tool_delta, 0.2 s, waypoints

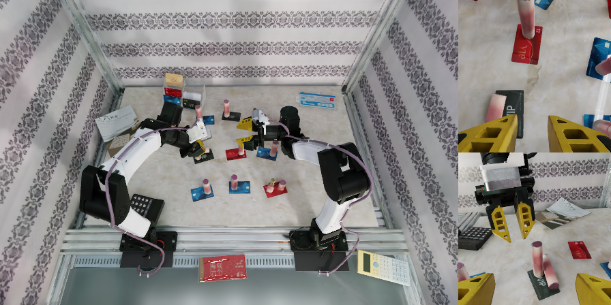R 26 761 511, -99 9 5, 5 6 100, 58. L -115 805 483, 59 79 18, 28 1 -96, 21. Camera 957, -1 87 50, 100 2 0

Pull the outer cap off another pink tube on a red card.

R523501478495510493501 L485487524496454504514
